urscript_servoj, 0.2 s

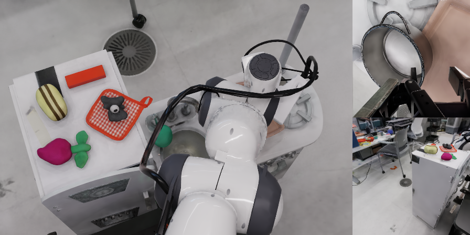R joints -36 83 -5 -61 5 156 -79, 575 -493 -284, 13 -18 -97, -60 77 -22, 48. Camera 96 -65 1054, 35 -13 -93, -34 -94 0
servoj([-0.6304, 1.4558, -0.0916, -1.0620, 0.0846, 2.7310, -1.3734])
rq_move(115)

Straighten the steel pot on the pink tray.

servoj([-0.6450, 1.5746, -0.0942, -0.8896, 0.0889, 2.6960, -1.3591])
